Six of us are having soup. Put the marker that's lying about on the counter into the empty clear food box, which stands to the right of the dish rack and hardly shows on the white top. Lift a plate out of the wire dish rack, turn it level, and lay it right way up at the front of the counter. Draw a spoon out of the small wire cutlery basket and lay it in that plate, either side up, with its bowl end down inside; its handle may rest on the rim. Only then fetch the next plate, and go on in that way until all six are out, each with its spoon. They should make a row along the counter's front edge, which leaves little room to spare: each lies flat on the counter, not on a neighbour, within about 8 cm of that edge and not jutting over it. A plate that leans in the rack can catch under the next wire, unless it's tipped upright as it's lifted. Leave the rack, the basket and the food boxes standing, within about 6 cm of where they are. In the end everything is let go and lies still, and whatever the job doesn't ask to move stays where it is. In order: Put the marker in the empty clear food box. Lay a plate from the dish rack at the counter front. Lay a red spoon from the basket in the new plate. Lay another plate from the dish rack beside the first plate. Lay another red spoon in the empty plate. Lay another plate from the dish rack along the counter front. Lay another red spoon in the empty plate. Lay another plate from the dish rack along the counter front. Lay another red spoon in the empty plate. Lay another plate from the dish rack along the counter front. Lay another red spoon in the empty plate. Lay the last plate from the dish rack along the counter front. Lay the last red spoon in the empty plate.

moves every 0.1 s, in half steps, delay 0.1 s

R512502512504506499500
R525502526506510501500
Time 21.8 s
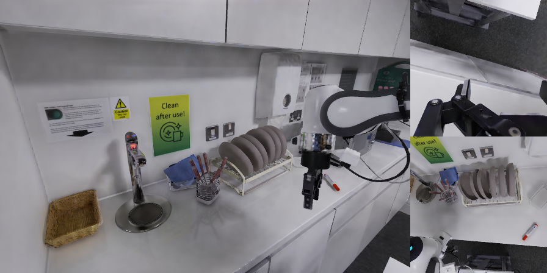C519 R580597371496597477437480425088e663509300

R554508558514524500500
R581510586522536500500
R607514608529546501500
R623516617533550503500
R630518622533552503500
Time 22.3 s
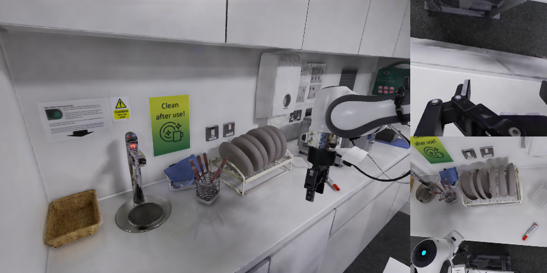C519 R591600385494599486425486435088e663509298

R630522622533552503500
R628524623533550501500
R628526624533550501500
R627528627530548499500
R625532631528548499500
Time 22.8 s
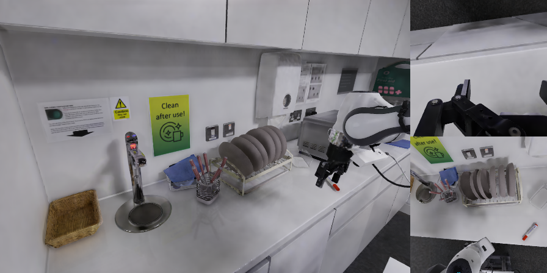C519 R616604409492599509409496460088e661510295

R624536635526546500500
R624538637526546498500
R625540641524546498500
R626538645524546498500
R626536647524544498500
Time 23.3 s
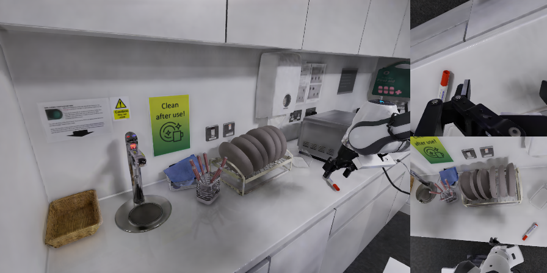C519 R639609432495596528401499487088e656507304

R624536648524544496500
R605542632518536497500
R587550617513530496500
R554554592510520496500
R532554572506514499500
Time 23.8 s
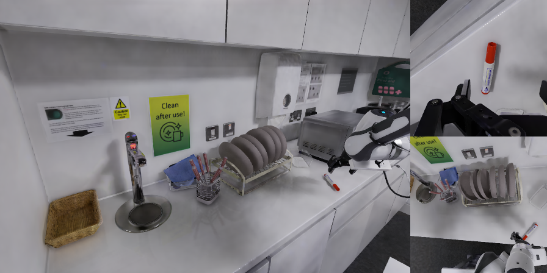C519 R659617453504592540400500510088e651506324

R514538548504508499500
R510518533
R504502524
R503492516
R500490514
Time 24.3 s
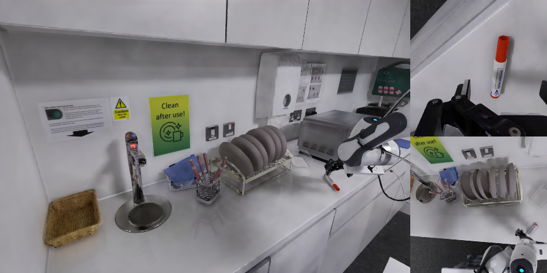C519 R662624459507591540401501513088e649508335

R500492512
R501494508
R501498506
hold
hold
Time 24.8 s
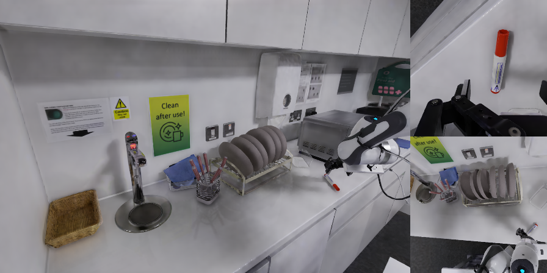C519 R662622461506591542401500514088e649508335

hold
hold
hold
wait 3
R501516506500500500460
R502534512500500500460
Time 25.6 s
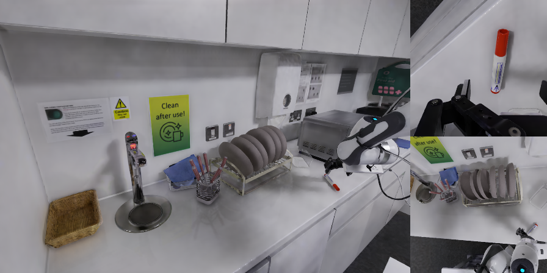C519 R662623461506591542401500515087e648508337

R502560522500500500460
R503578532500500500466
R503574532500500498476
R503562530498498498484
R500538522498498498493
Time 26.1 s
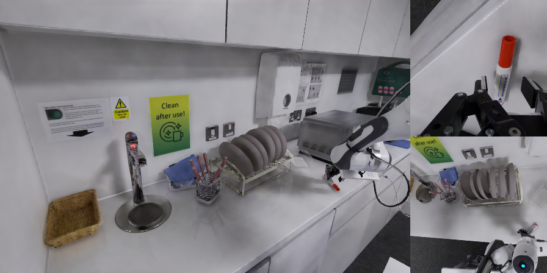C519 R662633464506591542401500515046e646511345

R501516516
R502502510500500500460
R503496504502500502460
R502496500500500502461
R502498498500500502471
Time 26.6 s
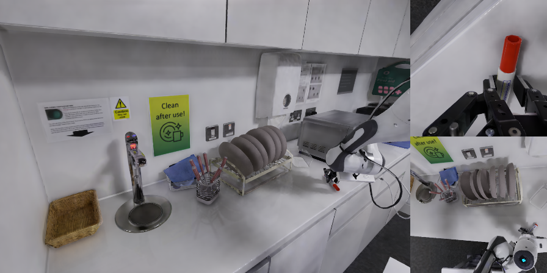C519 R662636467507591541401501515026e644513350

R500480498500500500479
R498462498500500500481
R497424496500500500481
R496392490498500502481
R495390485
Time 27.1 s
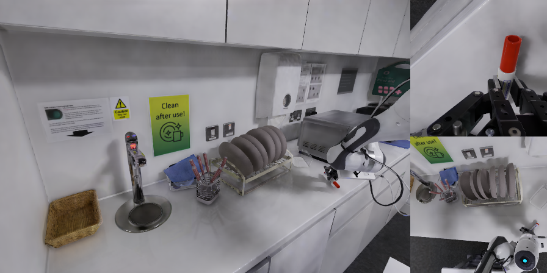C519 R663632469507590543401501513019e645512348

R494398479497504505490
R494434475496504503490
R494468475494504503490
R492490479494504501490
R493502481494504501490
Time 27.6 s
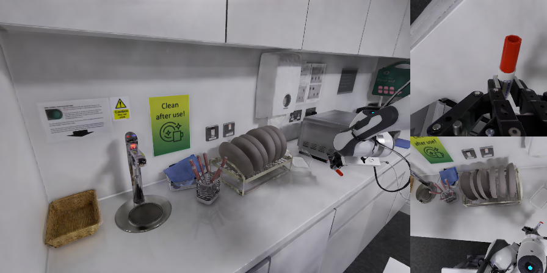C519 R663617469506589544401500513019e648509339

R495502481494504501490
R495502481494504501490
R497500482
R498498486
R498496490
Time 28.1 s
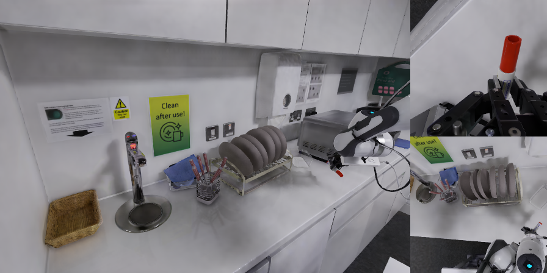C519 R663618468506591542401501514019e648509338

R499496492
R499498496
hold
hold
hold
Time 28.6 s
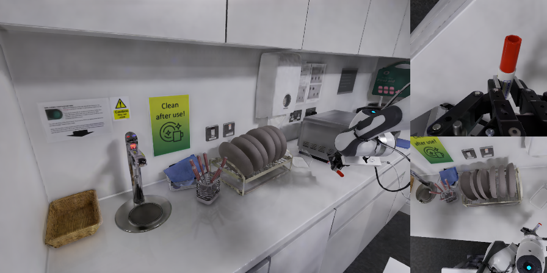C519 R663617466506591542401500514019e648508337

hold
R495498521501500504490
R490496538501500508490
R480490586502500514490
R473488630502498514490
R466490674502498514490
R461498703502498512490
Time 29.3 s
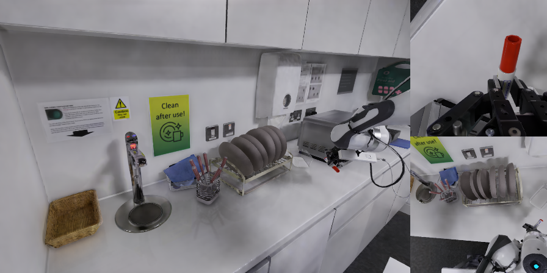C519 R660613474500590543402492516019e647510342

R460504720502496510490
R461510728501496508490
R466512723501496508490
R470512718501498508490
R475528687501498508490
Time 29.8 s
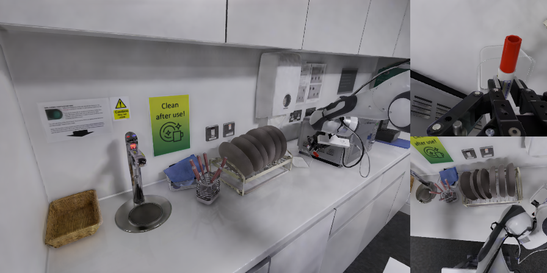C519 R651609506495590544402487516019e641522364

R480544658501500508490
R487578614501500508490
R493602580501500508490
R497608553501502508490
R501602540503502508490
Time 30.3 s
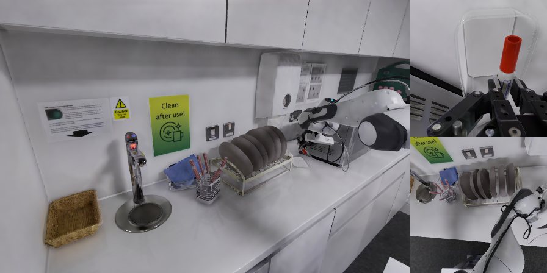C519 R648617525494590543402486515019e640538381

R502584534505500505490
R501572530507500505490
R501550528507500505490
R502534526507498505490
R502522524507498505490
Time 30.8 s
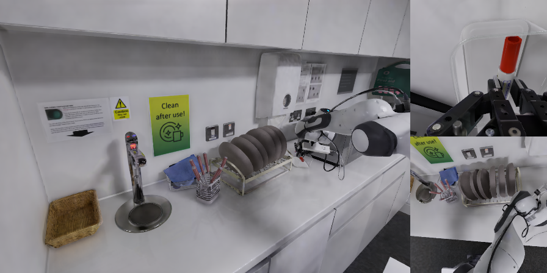C519 R648629527494591542402486516019e640544385

R502516524507498507490
R502516522507498507490
R504518522505498505490
R505518519505498503490
R505516515
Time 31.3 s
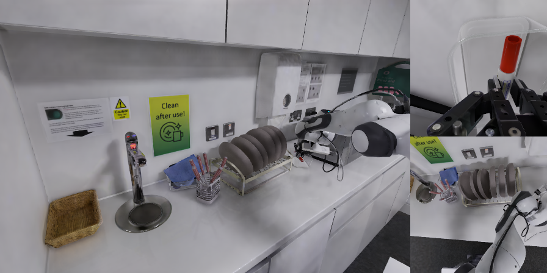C519 R648630528492590543403484516019e641545386

R500508510
R497502505
R496496501
R498494498
R499496496
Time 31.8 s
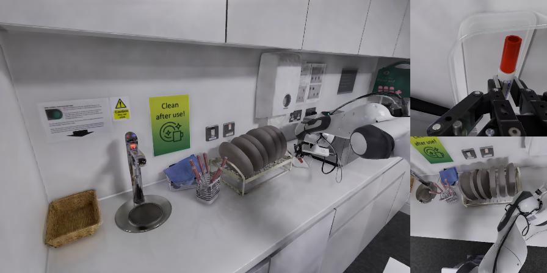C519 R648631530491589545403483515019e641548387

R499498494
R501500494
R501500494
R501500494
R501500494
R501500494
R501500494498500500514
R501500494498500500513
R501500494498500500513
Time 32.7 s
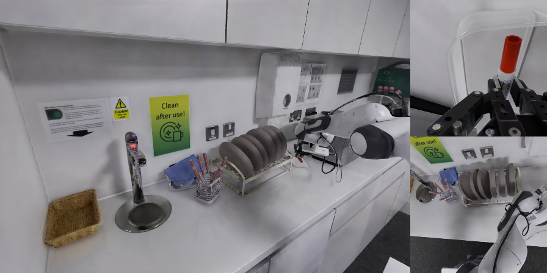C519 R648631531491589545403483515023e641548387

R501500494498500500506
R501500494
R501500494
R499500494
R499498494
R499498496
R499496496
hold
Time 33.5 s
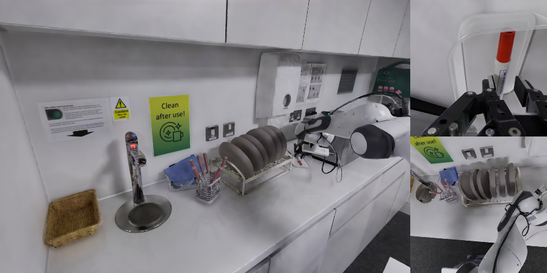C519 R648631530491589544403483515032e641547387

R499480496
R501462494
R500422488500496510500
R499388482499490520500
R488378465500484535500
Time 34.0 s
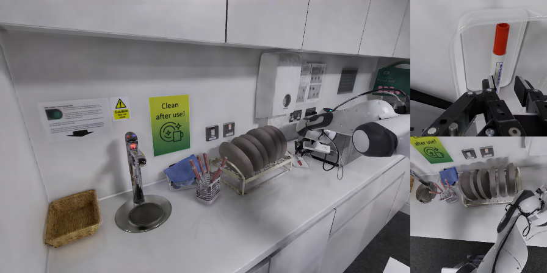C519 R648625529489589544403481515032e642544385

R478380455499480545500
R452386433499474555500
R429392417500470561500
R411390416501468567500
R401388417500468571500
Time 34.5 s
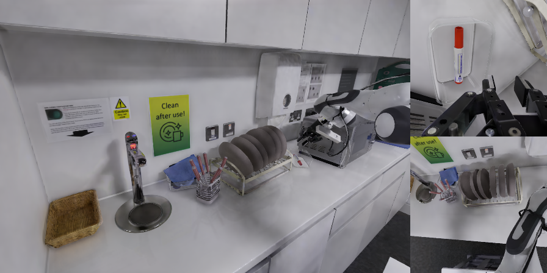C519 R640602519455581538413451501032e651534378

R399388440500466575500
R400392462499466579500
R409406503499466579500
R415416539499468579500
R430448566500474563500
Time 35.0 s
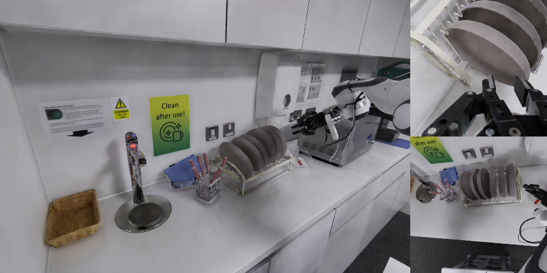C519 R618579505415548521449415486032e657531374

R441476581500482551500
R454502575499490533500
R458512562497498519500
R480510548496502511500
R494504537495504505500
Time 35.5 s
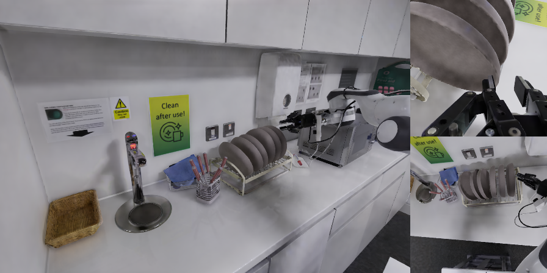C519 R604575512404524510474406480032e660547386

R510500533494506503500
R517502530494506503500
R519506527494506503500
R518510525494506503500
R518510523496506501500
